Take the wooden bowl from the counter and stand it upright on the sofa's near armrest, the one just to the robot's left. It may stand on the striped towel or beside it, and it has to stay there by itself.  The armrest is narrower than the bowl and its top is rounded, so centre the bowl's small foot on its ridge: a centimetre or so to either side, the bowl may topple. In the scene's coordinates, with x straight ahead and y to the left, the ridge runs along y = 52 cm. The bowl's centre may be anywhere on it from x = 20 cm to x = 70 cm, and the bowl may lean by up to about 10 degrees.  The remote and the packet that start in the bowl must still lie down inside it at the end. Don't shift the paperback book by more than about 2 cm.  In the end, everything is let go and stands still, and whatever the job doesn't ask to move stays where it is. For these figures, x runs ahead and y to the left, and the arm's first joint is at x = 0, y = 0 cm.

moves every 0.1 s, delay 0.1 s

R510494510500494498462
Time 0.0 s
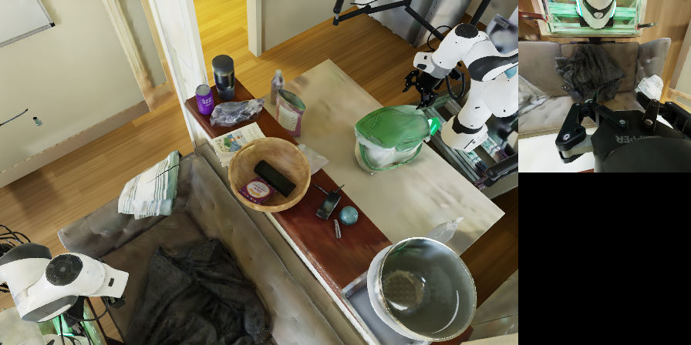C560 R389779310495599512443487581087e294713234

R520489520499489496462
R521488521499489496464
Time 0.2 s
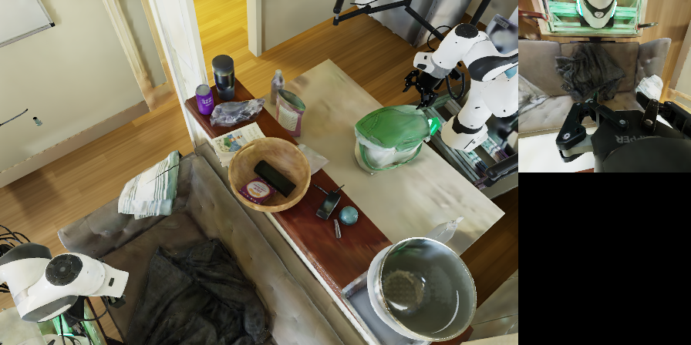C560 R390778312496599513440488579076e295712234

R527485526498488496474
R533484529497487495484
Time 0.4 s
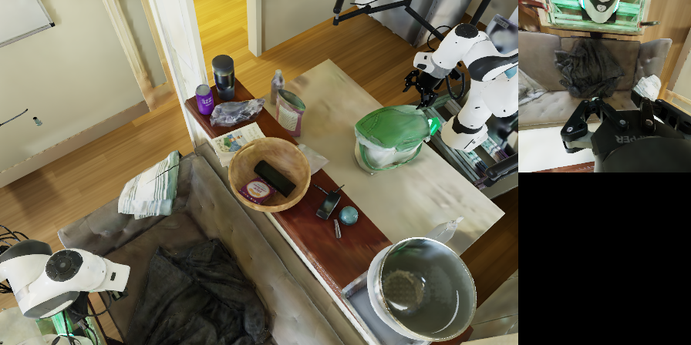C560 R392777314497599513437488576062e297711234

R538481533497485495493
R540481536497485495500
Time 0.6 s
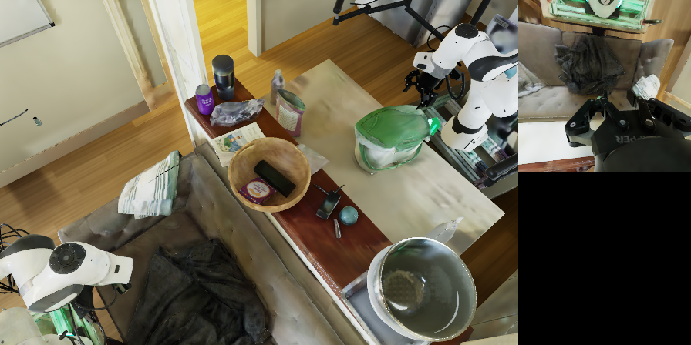C560 R396775318499599513432490573050e300708236

R541481538497485495500
R542481538497485495500
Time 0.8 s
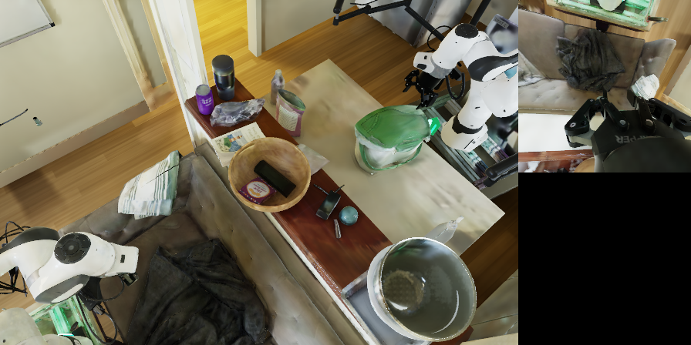C560 R400772322501599513427492568050e305705239

R533486528497489496500
R533486528497489496500
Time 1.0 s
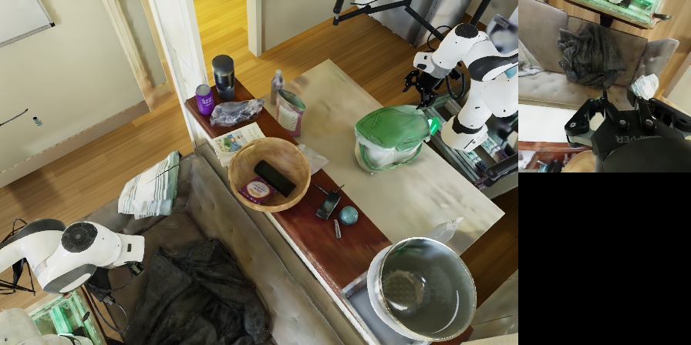C560 R405770327503599512422494563050e310702242

R535485530497488496500
R538483534497486495500
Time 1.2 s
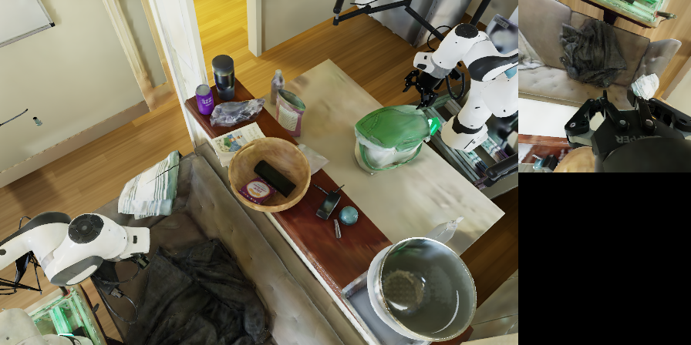C560 R409768331504599512419496559050e314700246

R531487527498489496500
R533487528498489496500
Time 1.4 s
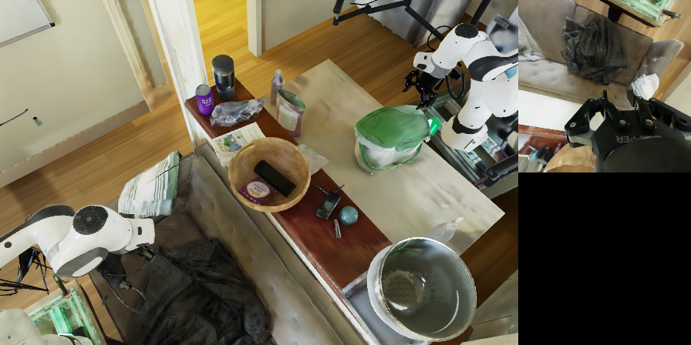C560 R413766335505599511416498554050e318698249

R535487530498488495500
R540484534498486494500
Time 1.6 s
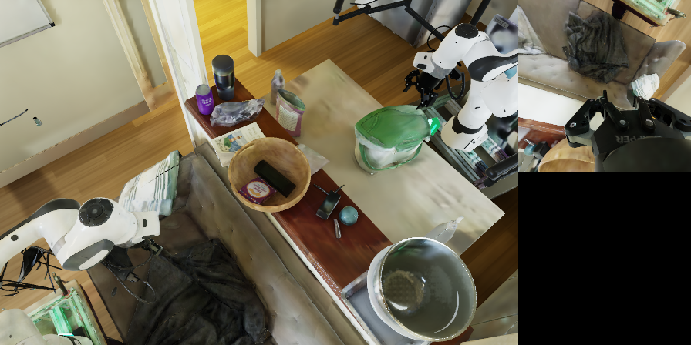C560 R416764338506599511413500550050e321697252

R532487527498489496500
R534488529498489496500
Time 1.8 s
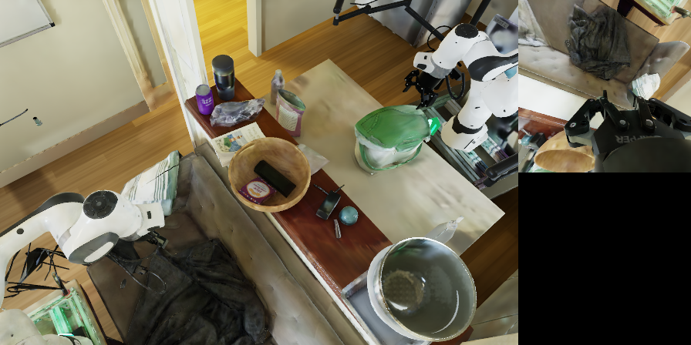C560 R420762342508599512411502545050e324696255

R536488530498488496500
R540485534498487494500
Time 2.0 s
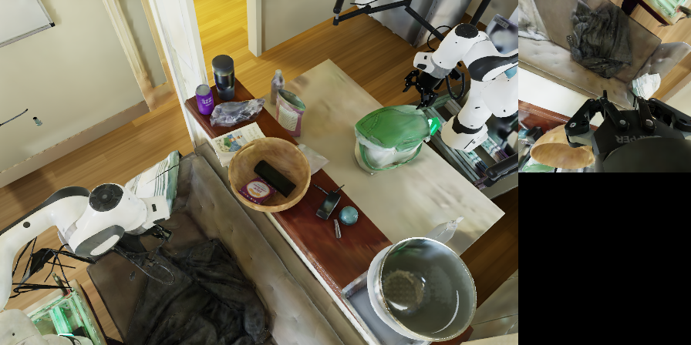C560 R424761346509599512408504540050e328695258

R533488528498490495500
R535489530498489495500
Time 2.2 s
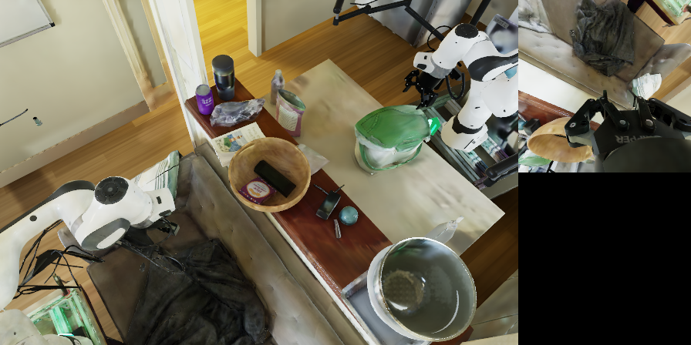C560 R428759350511599512406506535050e331695261

R537489532498488495500
R541487535498487494500
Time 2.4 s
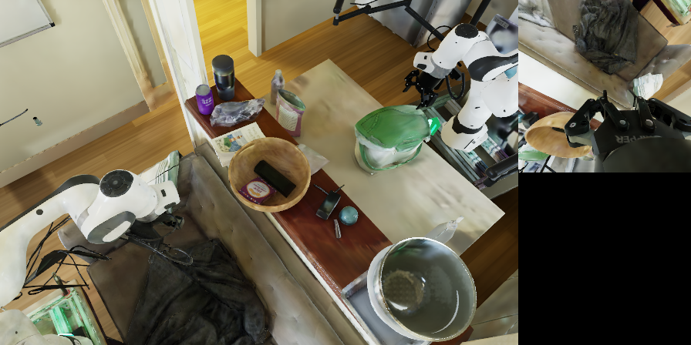C560 R432758353512599512405508530050e334695264

R534489528498490496500
R535490530498489495500
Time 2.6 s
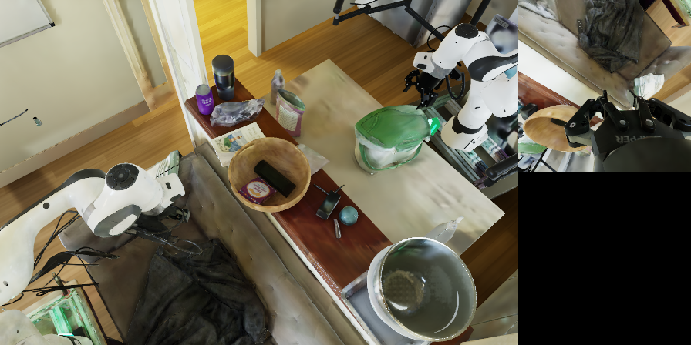C560 R437756359514598513403511524050e339695269

R537490532498488495500
R540488536498487494500
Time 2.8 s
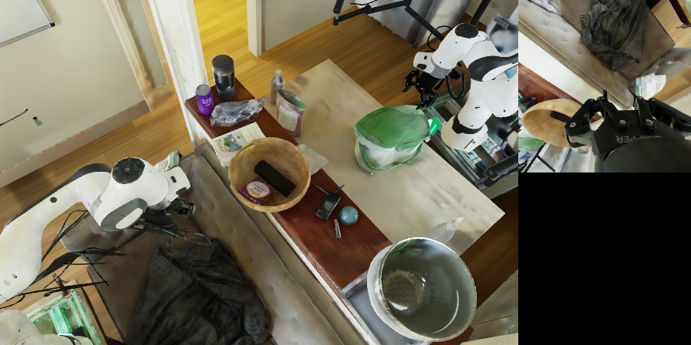C560 R440755362515598513403512519050e342695272

R533490529498490495500
R535491531498489495500
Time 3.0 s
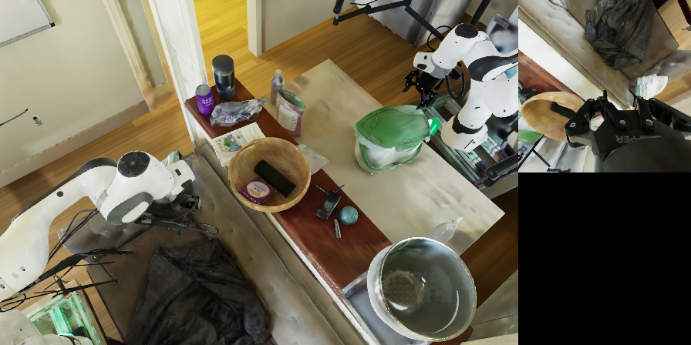C560 R444754365516598513402514514050e344696275

R537491533498488495500
R541489536498487494500
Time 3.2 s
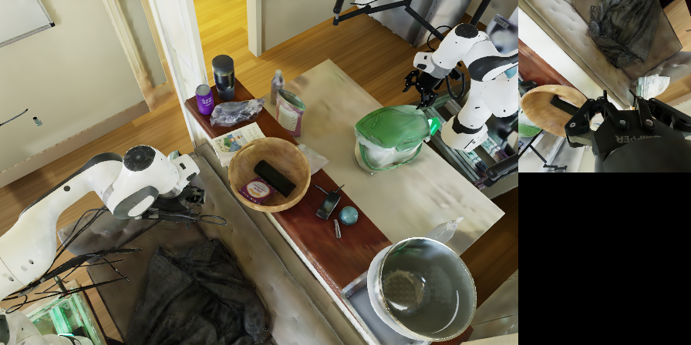C560 R447753369517597514402516509050e347697279

R533492529499490496500
R534493531498490496500
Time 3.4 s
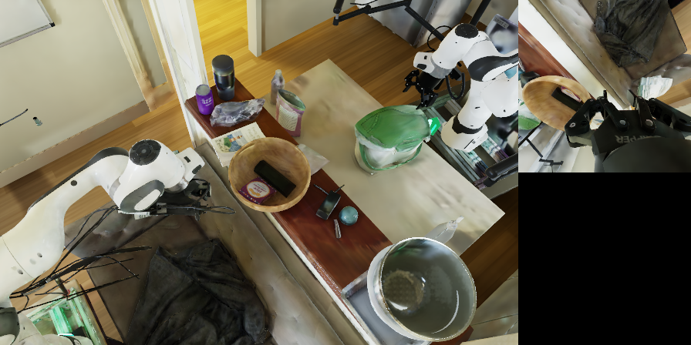C560 R452752373519597515402519504050e351698282

R535493532498489496500
R536492534499488496500
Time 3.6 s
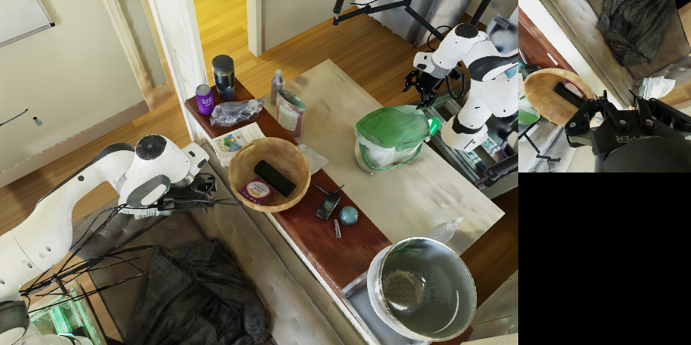C560 R456751377521597515402521499050e354700286

R531494529499490497500
R528496526499491498500
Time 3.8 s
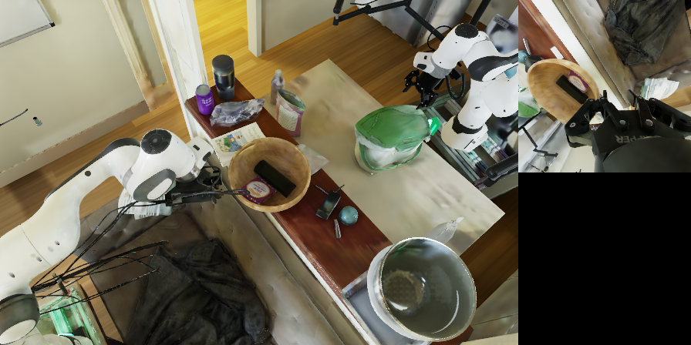C560 R460751381523596516403524494050e357702290

R524496522499491498500
R521495519499492499500
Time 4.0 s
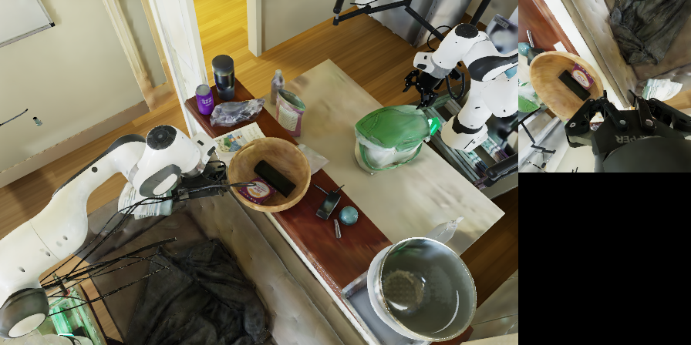C560 R464751385524596517404526490050e360704293

R518495516499493500500
R515496514499494500500
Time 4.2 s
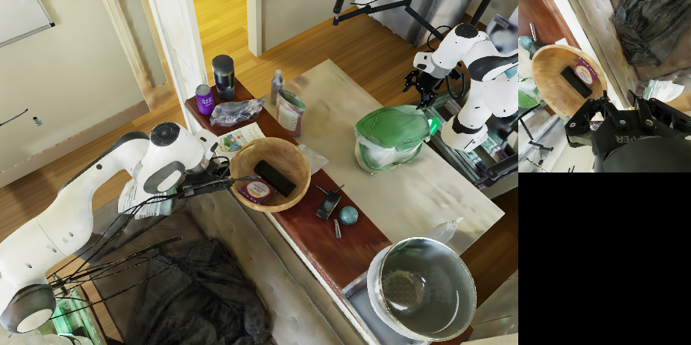C560 R466750387525595517405527486050e362706295

R513497512500495500500
R512497511500495501500
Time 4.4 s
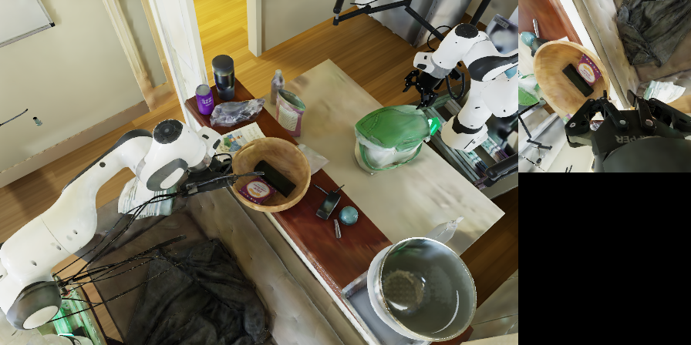C560 R468750389526595517405528484050e364707297

R511497510500495501500
R511497510500496501500
